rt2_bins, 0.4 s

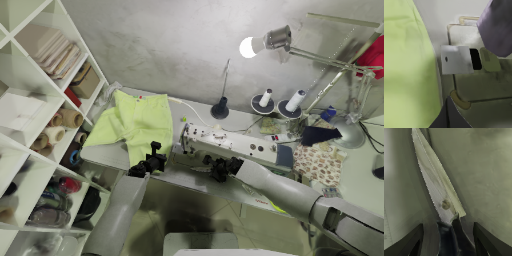R 457 -53 14, 19 38 -90, 88 -47 -2, 53. L 521 196 77, 64 -40 -65, -37 -91 20, 0. Base. Head 0 60. Camera 161 59 990, 50 0 -87, -1 -100 0

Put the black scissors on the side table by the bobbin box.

0 128 128 128 128 128 128 142 128 128 128 128 128 128 255 128 128 128 128 128
